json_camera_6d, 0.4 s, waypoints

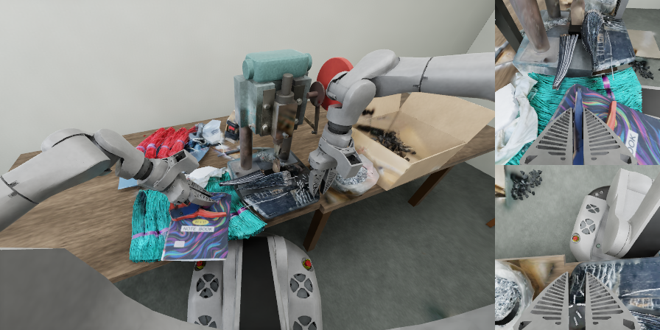R 237 87 672, 1 75 66, -95 20 -22, 27. L -125 115 667, 52 43 73, 44 60 -67, 16. Base. Camera 532, 0 -75 -67
{"right": {"position": [0.237, 0.087, 0.672], "rotation": [0.299, 0.626, -0.720, -0.954, 0.203, -0.220], "gripper": 0.027}, "left": {"position": [-0.125, 0.115, 0.667], "rotation": [0.729, -0.673, -0.125, 0.440, 0.601, -0.668], "gripper": 0.016}, "base": [0.000, 0.000, 0.000]}

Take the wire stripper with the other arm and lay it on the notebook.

{"right": {"position": [0.235, 0.082, 0.673], "rotation": [0.298, 0.633, -0.714, -0.954, 0.203, -0.219], "gripper": 0.028}, "left": {"position": [-0.125, 0.116, 0.667], "rotation": [0.729, -0.673, -0.124, 0.440, 0.599, -0.669], "gripper": 0.000}, "base": [0.000, 0.000, 0.000]}
